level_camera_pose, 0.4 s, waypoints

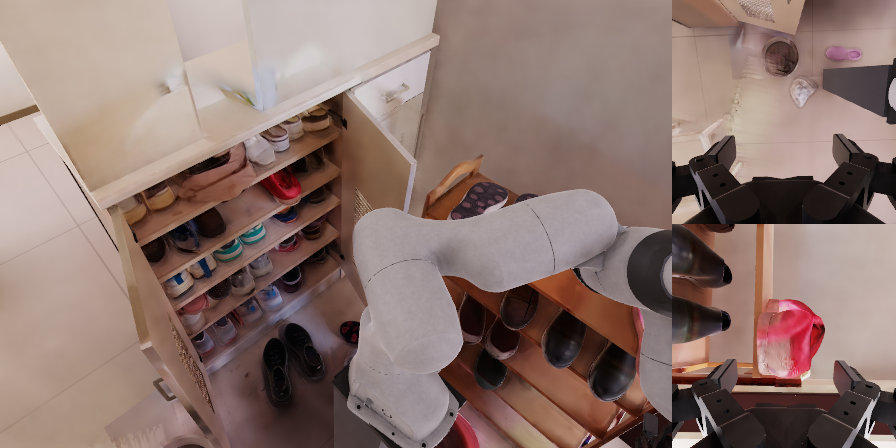R 612 826 274, 47 -1 88, -1 -100 -1, 85. L -582 548 184, 0 100 1, 66 1 -75, 85. Camera 862, 0 75 67, 100 0 0
R653707319547499588499400499085 L354637296500600501566501425085

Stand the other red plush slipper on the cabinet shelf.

R661707331545500589500400500085
